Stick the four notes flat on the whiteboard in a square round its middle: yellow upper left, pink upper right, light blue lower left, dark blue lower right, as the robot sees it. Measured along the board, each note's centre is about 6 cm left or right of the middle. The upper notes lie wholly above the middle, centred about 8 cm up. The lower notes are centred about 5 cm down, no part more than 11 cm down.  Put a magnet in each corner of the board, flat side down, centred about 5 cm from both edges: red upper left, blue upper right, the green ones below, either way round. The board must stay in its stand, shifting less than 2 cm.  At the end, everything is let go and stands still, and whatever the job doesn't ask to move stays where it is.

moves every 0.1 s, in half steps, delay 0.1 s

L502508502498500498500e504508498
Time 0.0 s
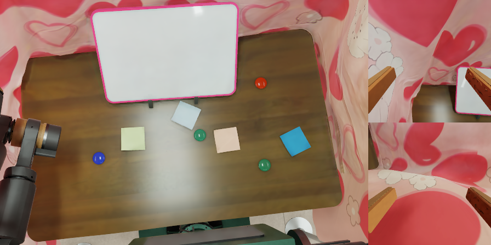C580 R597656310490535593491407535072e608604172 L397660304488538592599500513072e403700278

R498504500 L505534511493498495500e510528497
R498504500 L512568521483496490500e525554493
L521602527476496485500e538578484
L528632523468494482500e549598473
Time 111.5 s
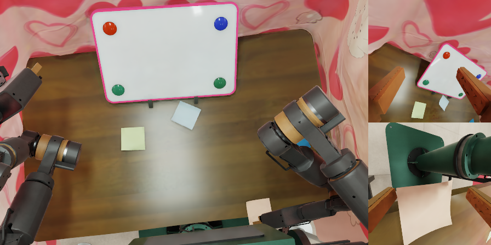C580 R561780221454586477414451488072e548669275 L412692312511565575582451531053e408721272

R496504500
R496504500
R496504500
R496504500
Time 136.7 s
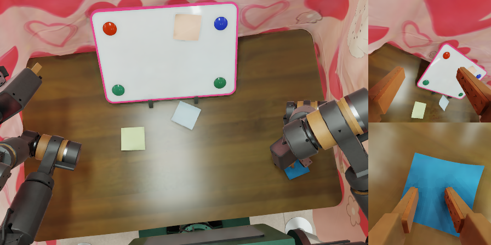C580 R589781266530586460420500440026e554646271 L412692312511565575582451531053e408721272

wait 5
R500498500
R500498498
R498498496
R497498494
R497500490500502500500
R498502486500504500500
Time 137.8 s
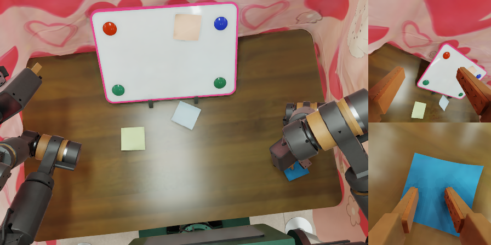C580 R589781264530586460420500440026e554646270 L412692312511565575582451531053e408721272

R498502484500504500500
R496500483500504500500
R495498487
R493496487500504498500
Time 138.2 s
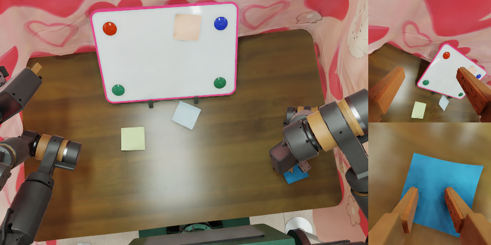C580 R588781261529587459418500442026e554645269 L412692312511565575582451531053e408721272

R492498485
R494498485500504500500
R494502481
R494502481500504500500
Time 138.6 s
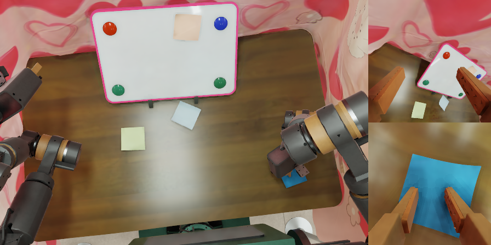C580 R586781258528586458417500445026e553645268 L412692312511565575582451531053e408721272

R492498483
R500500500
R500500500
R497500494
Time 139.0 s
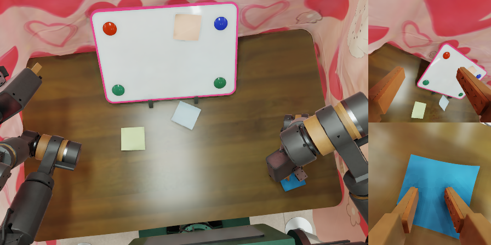C580 R585781256527586457416500446026e552645268 L412692312511565575582451531053e408721272

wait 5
R500498500
R498498498
R498500496
R498500496
R495498491500504500500
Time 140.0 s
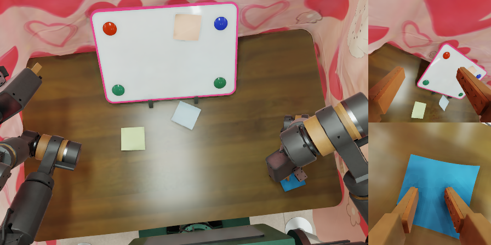C580 R585781255527586458416500446026e552644268 L412692312511565575582451531053e408721272

R493498487
R494500485500504500500
R494502483
R495502487
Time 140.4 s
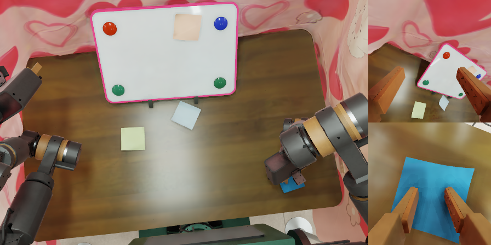C580 R584781252526586457414500448026e552644267 L412692312511565575582451531053e408721272

R493500489500504500500
R491498487
R490496485500504500500
R490496485
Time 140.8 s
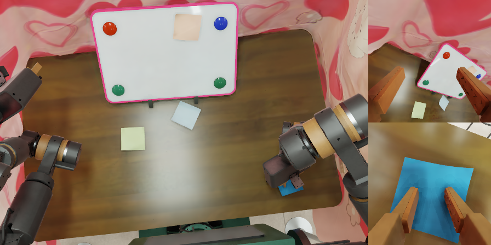C580 R582781249525586456413500451026e551643266 L412692312511565575582451531053e408721272

R490498485500504500500
R490502483500506500500
R492506483
R490504483500504500500
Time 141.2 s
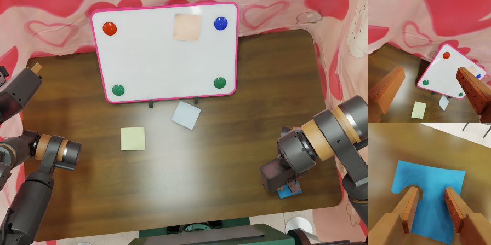C580 R580781246523586455412500453026e551643265 L412692312511565575582451531053e408721272

R483504476500506500500
R482502468498506500500e493500493
R492498483
R500500500
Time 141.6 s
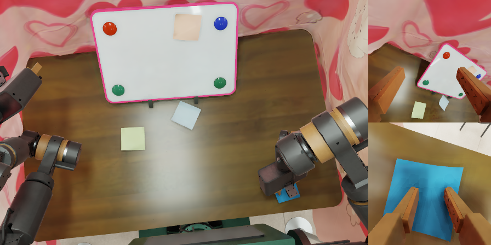C580 R578781243522586455410500456025e550642264 L412692312511565575582451531053e408721272

R500500500
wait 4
R500498500
R498498500
R496498498
R496498496
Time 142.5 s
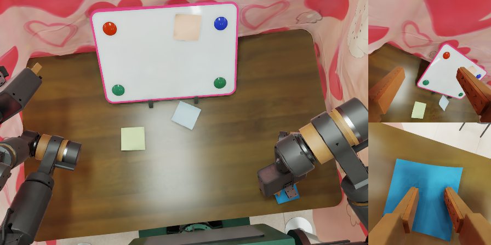C580 R577781243522586455410500456025e550642264 L412692312511565575582451531053e408721272

R495500491500504500500
R493502487
R492504485500504500500
R490502485
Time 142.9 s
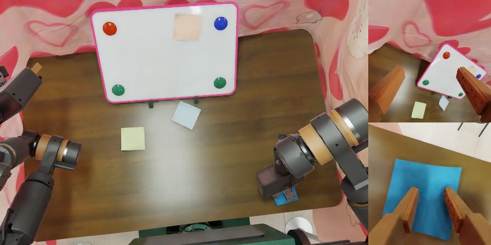C580 R576780241522586454410500457025e550642263 L412692312511565575582451531053e408721272

R482508478500506500500
R500500500500500500500
R500500500500500500500
R507492507
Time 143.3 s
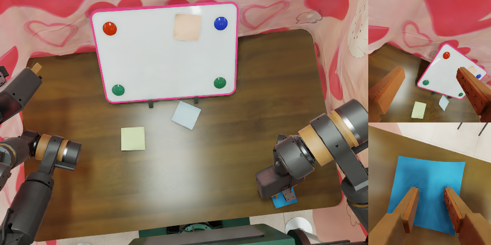C580 R576780240521586454409500458025e549642263 L412692312511565575582451531053e408721272

R504498504
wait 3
R500502500
R500504498
R501506494
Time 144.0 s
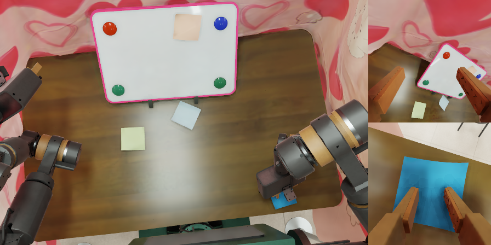C580 R576780241522586455410500457025e550642263 L412692312511565575582451531053e408721272

R499506492
R497506492500502500500
R495506489500504500500
R491502487
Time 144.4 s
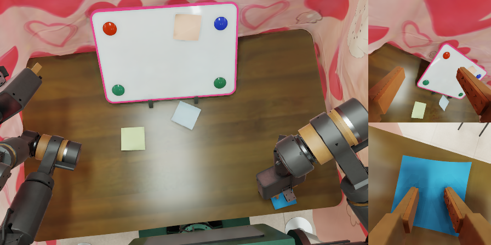C580 R576781240521587455409500458025e550642264 L412692312511565575582451531053e408721272

R500500500500500500500
R500500500500500500500
R496506498
hold
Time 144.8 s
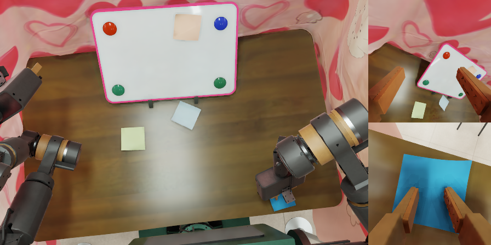C580 R576781240521587455409500458025e550642263 L412692312511565575582451531053e408721272

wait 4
R500500498
hold
R496500498
R494498495500502500500
R493498493500504500500
R491500489500504500500
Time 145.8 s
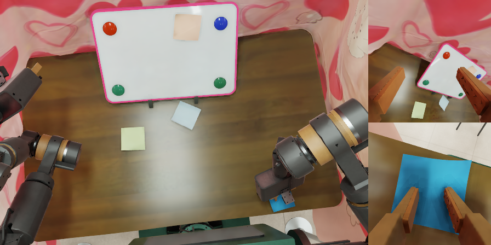C580 R575781239520587454408500460025e549642263 L412692312511565575582451531053e408721272

R489500489500504500500
R487504486500506500500
R493504489
R491500493500504500500
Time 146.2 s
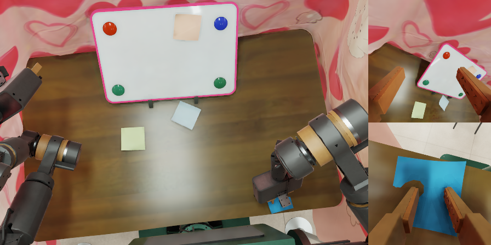C580 R573781237519587454407500462025e549642263 L412692312511565575582451531053e408721272

R478508481500508500500
R483504486498506500500
R483500490500506500500
R500500500500500500500
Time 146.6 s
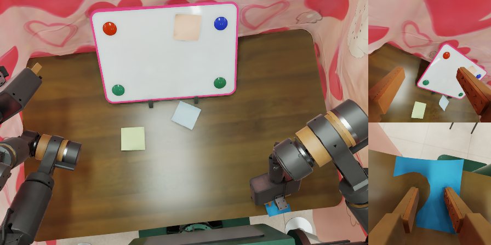C580 R571781235517586453406500466025e549642263 L412692312511565575582451531053e408721272

R500500500
R506494503
hold
hold
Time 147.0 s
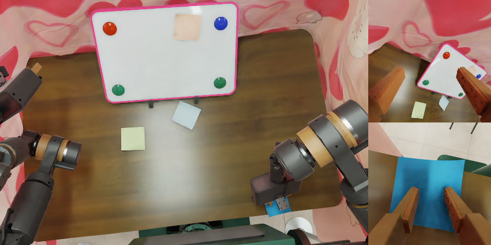C580 R571781235517586453406500466025e549642263 L412692312511565575582451531053e408721272

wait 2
R502502498
R502506496
R499506494
R497502494e491504493
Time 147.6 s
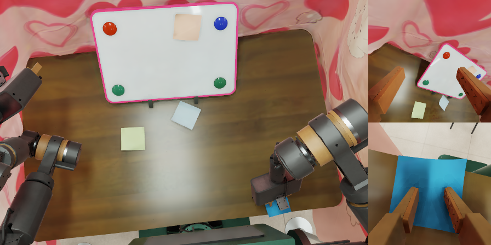C580 R571781235517587453406500466025e549642263 L412692312511565575582451531053e408721272

R500500500
R500500500
R502496502
hold
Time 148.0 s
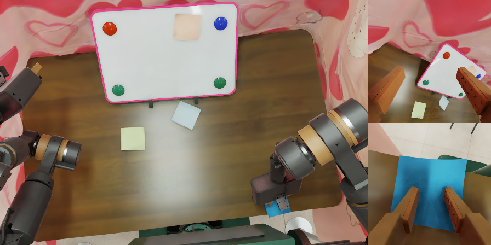C580 R571781235517587453406500466025e549641263 L412692312511565575582451531053e408721272

hold
hold
R500490500
R500480500
R500474500500498500540
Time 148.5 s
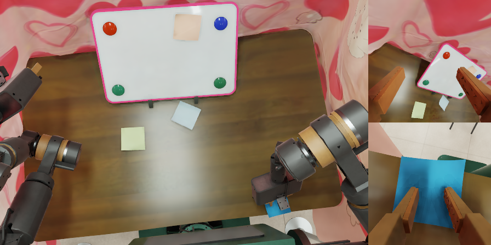C580 R571779235517587453406500466025e549639261 L412692312511565575582451531053e408721272

R500470500500498500540
R500468502500500500537
R500468502500500500525
R500482502502500500514e491486473
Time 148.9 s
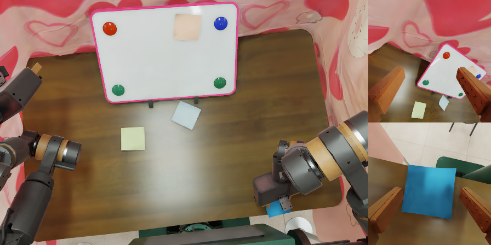C580 R571772235517586453406500466069e549635256 L412692312511565575582451531053e408721272

R500496502e490500485
hold
hold
hold
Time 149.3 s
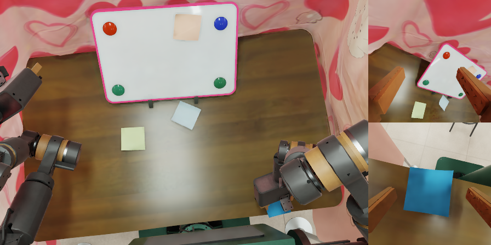C580 R571771235518587453406500465072e549633254 L412692312511565575582451531053e408721272

R502502500500500500460
R504504502500500500460
R502504502500500500464
R502504502500500500475
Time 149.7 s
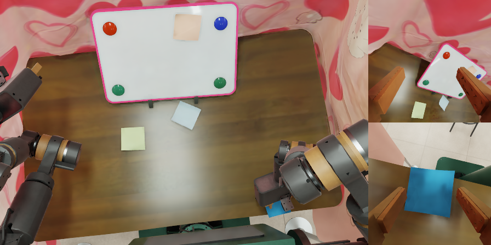C580 R572772235518586453406500465039e549634254 L412692312511565575582451531053e408721272

R504506502500500500487
R504506502500500500495
R502504502
R502504502e494508499
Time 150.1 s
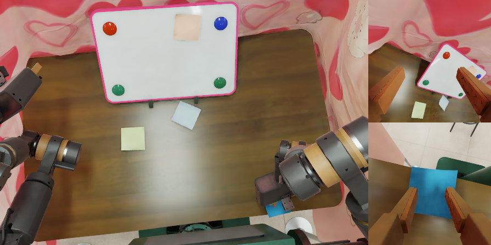C580 R572773235518586453406500465027e549635255 L412692312511565575582451531053e408721272

R504504502
R504504502
R502504502
R504504502
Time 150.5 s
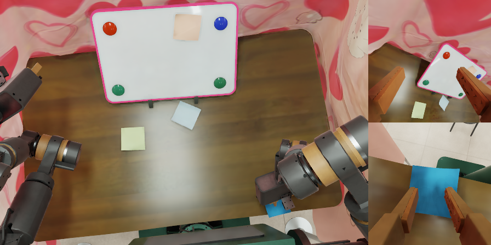C580 R573773236518586453406500465026e548636256 L412692312511565575582451531053e408721272

R504506502
R502506502
R502504502
R504504504
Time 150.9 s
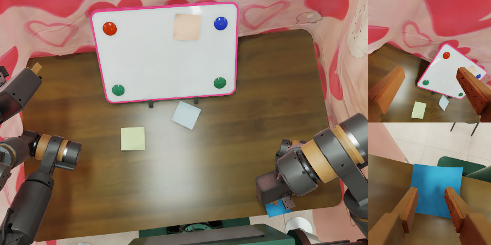C580 R573774236518586453406500465026e548636257 L412692312511565575582451531053e408721272

R504504502
R502504502
R502506502
R502506500
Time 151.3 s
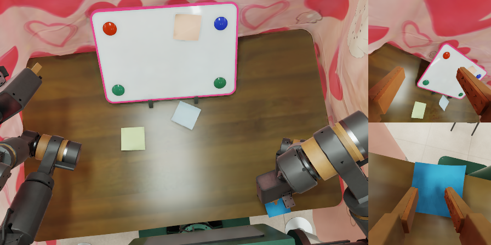C580 R574775237518586453406500465026e549637258 L412692312511565575582451531053e408721272

R500506500
R500506500
R502506500
R502506500
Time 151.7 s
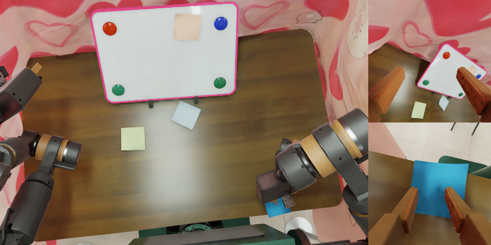C580 R574776237518586453406500465026e549638259 L412692312511565575582451531053e408721272

hold
R500504500
R500506500
R500506500
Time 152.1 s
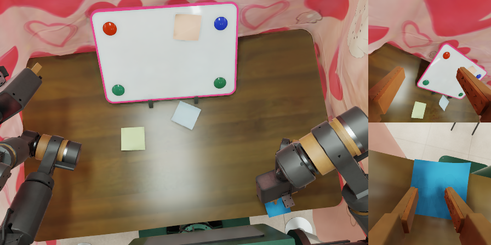C580 R574777237518586453406500465026e549639260 L412692312511565575582451531053e408721272

R500506500
R500506500
R500506500
R500504500
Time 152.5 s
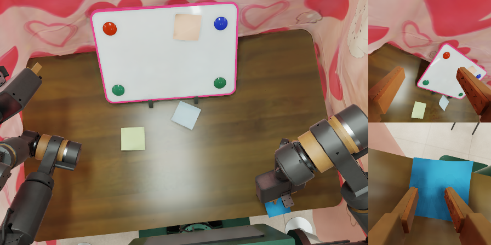C580 R574779237518586453406500465026e549640261 L412692312511565575582451531053e408721272

R500504500
R500504500
R502504500
R502504500
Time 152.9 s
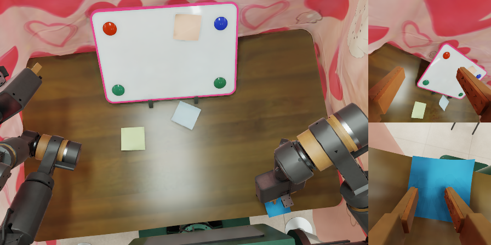C580 R574779237518586453406500465026e549641261 L412692312511565575582451531053e408721272

hold
R500502500
R500504500
hold
